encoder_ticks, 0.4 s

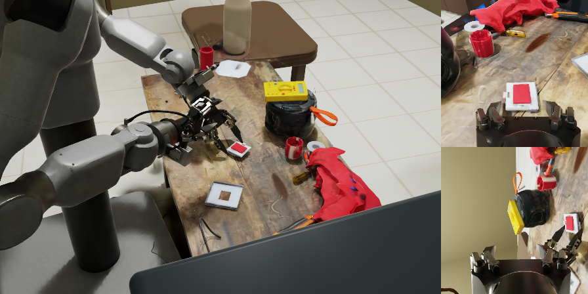R joints -96 62 7 118 106 3 -4, 366 -46 206, 86 47 -20, -24 2 -97, 73. L joints 38 -51 32 -86 -30 20 16, 449 20 15, 35 -62 -70, -87 -50 0, 73. Camera -45 -995 908, 32 72 -62, 92 -40 0
958,2757,2129,3390,3250,2085,2001,73,2475,1466,2412,1068,1709,2280,2229,73

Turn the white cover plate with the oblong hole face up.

958,2757,2129,3390,3250,2085,2001,74,2480,1495,2403,1028,1699,2294,2229,74
